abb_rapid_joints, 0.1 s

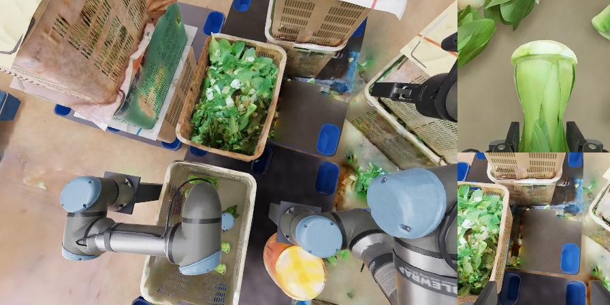R joints -74 -54 -111 -79 84 15, 369 -446 1077, 48 1 -88, -1 -100 -2, 88. L joints -171 -168 -110 -5 83 -205, -102 -27 244, -15 24 -96, 82 57 1, 48. Camera 99 -133 1533, 17 8 -98, 16 -99 -6
T_ROB_R: MoveAbsJ [-73.6,-53.7,-111.3,-78.6,84.0,15.4], vmax, fine, tool0;
T_ROB_R: g_MoveTo 87.5;
T_ROB_L: MoveAbsJ [-171.1,-168.1,-110.2,-5.0,83.1,-205.3], vmax, fine, tool0;
T_ROB_L: g_MoveTo 48.0;

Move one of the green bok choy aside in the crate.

T_ROB_R: g_MoveTo 87.6;
T_ROB_L: MoveAbsJ [-169.0,-169.4,-107.8,-10.1,86.0,-194.7], vmax, fine, tool0;
T_ROB_L: g_MoveTo 9.0;
